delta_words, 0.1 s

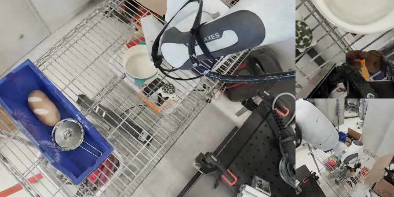R 89 728 417, 0 100 0, -22 -1 98, 48. Camera 748, 0 94 35, 100 0 0

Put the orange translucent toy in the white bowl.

R left 3 up 68 near 3 ccw 9 close 40
